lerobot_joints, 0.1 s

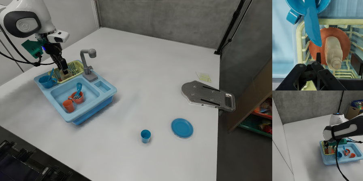R joints 58 54 -40 -100 47 135 15, 603 236 120, 0 1 -100, 34 94 0, 58. Camera 213 -364 567, 65 28 -71, 40 -92 1
{"j1.pos": 57.5, "j2.pos": 53.5, "j3.pos": -39.8, "j4.pos": -100.3, "j5.pos": 46.6, "j6.pos": 134.8, "j7.pos": 14.9, "grip.pos": 66}

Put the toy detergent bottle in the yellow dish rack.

{"j1.pos": 61.4, "j2.pos": 47.2, "j3.pos": -44.8, "j4.pos": -103.0, "j5.pos": 42.8, "j6.pos": 130.5, "j7.pos": 17.3, "grip.pos": 65}
